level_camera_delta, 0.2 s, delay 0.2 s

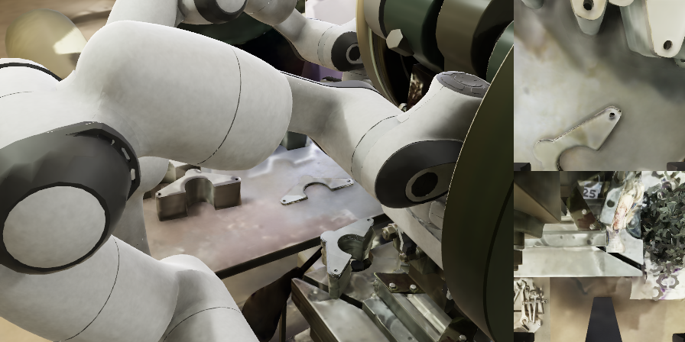R 233 596 614, 1 100 1, 43 1 -90, 78. L 219 785 1261, -14 95 -26, 81 -4 -58, 77. Camera 906, 0 58 82, 100 1 0

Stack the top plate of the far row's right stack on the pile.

L534488506487458504501
